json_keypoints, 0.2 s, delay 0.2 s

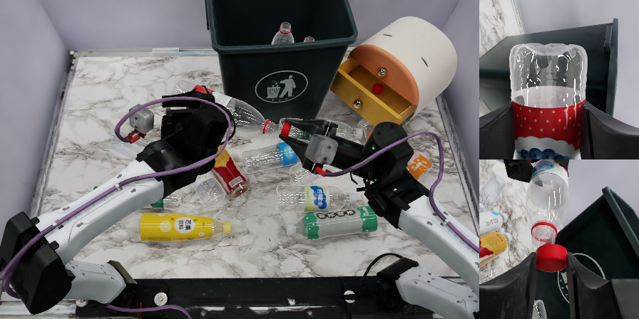R 269 -65 300, 40 92 2, 65 -29 71, 29. L 354 120 287, 92 26 -28, 33 -16 93, 53. Camera -168 36 974, 48 0 -87, -1 -100 0
{"right": {"points": [221.9, -174.9, 297.8, 253.5, -57.5, 282.8, 285.4, -72.0, 317.6]}, "left": {"points": [243.3, 88.1, 321.0, 366.0, 114.1, 321.4, 342.1, 125.5, 253.4]}}

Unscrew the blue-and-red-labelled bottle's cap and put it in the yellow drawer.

{"right": {"points": [221.1, -175.4, 295.9, 257.0, -60.1, 285.6, 278.8, -69.6, 309.2]}, "left": {"points": [244.1, 89.2, 324.0, 364.4, 116.5, 318.8, 346.1, 124.2, 263.9]}}
